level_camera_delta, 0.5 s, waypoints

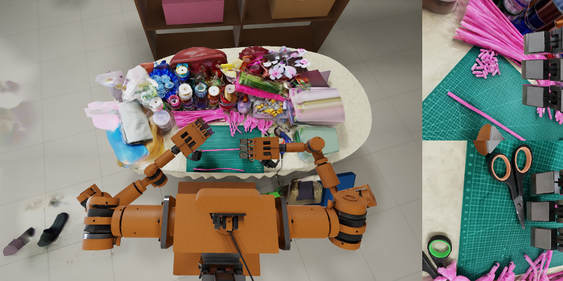R 265 1253 360, 21 96 17, 62 0 -78, 63, tips -132 -48 136, -161 -115 123, -142 -148 128, -120 -176 116. L -59 1143 393, -11 99 6, 5 -6 100, 57, tips -135 57 130, -150 122 128, -127 150 128, -101 174 116. Camera 1271, 0 94 34, 100 0 0

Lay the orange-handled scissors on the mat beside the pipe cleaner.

R506468495500500500497t500499499i499498506m503502501r503502501 L500500500500500499501t500500500i499500500m500500500r499501500
